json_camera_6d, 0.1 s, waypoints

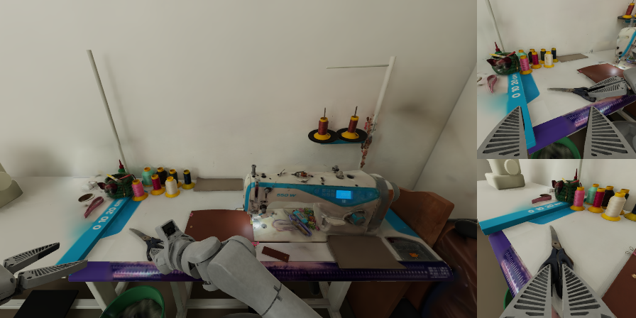R -272 302 648, -64 26 72, 64 -34 69, 17. L -466 264 527, 37 5 93, 91 18 -37, 119. Base. Camera 582, 0 -89 -45
{"right": {"position": [-0.272, 0.302, 0.648], "rotation": [-0.428, -0.902, -0.050, 0.641, -0.342, 0.687], "gripper": 0.017}, "left": {"position": [-0.466, 0.264, 0.527], "rotation": [0.190, -0.982, -0.017, 0.911, 0.183, -0.370], "gripper": 0.119}, "base": [0.000, 0.000, 0.000]}

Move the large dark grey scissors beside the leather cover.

{"right": {"position": [-0.272, 0.302, 0.648], "rotation": [-0.428, -0.902, -0.050, 0.641, -0.342, 0.687], "gripper": 0.023}, "left": {"position": [-0.466, 0.264, 0.527], "rotation": [0.192, -0.981, -0.014, 0.913, 0.184, -0.365], "gripper": 0.119}, "base": [-0.001, 0.000, 0.000]}
